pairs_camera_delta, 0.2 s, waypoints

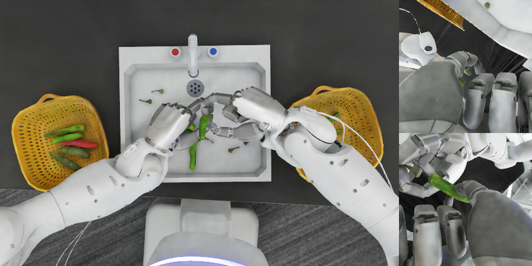R 14 -30 662, -90 22 38, 25 97 2, 13, tips -43 -83 193, -42 -103 192, -24 -75 101, -4 -76 95, 16 -83 86. L 32 -47 737, 85 -27 46, -15 -95 -28, 2, tips -39 88 191, -39 96 190, -21 73 101, -1 75 98, 17 80 87. Camera 856, -1 2 -100

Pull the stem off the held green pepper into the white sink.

R: position x=-1 y=+1 z=-4 rotation rx=+0.0 ry=+0.1 rz=+0.1 grip=+1 thumb thumb_x=+0 thumb_y=+0 thumb_z=+0 ring ring_x=+0 ring_y=+0 ring_z=+0 | L: position x=+2 y=+0 z=+2 rotation rx=+0.0 ry=+0.1 rz=+0.3 grip=-1
